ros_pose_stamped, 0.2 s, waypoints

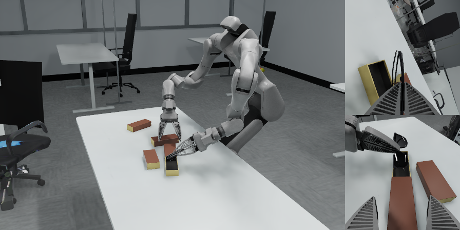R 399 56 84, 22 69 -69, 95 -31 0, 106. L 435 236 91, 89 -21 -41, 29 -44 85, 4. Camera 983 1685 861, -32 -88 -34, -94 35 0
right_pose: {position: {x: 0.3988, y: 0.0556, z: 0.0845}, orientation: {x: -0.744, y: -0.541, z: -0.316, w: 0.232}}
right_gripper: {position: 0.1064}
left_pose: {position: {x: 0.4352, y: 0.2359, z: 0.0911}, orientation: {x: 0.744, y: 0.393, z: 0.407, w: 0.357}}
left_gripper: {position: 0.0042}

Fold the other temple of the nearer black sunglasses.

right_pose: {position: {x: 0.3987, y: 0.0556, z: 0.0845}, orientation: {x: -0.744, y: -0.542, z: -0.316, w: 0.231}}
right_gripper: {position: 0.1077}
left_pose: {position: {x: 0.4356, y: 0.2359, z: 0.0903}, orientation: {x: 0.743, y: 0.391, z: 0.409, w: 0.358}}
left_gripper: {position: 0.0000}
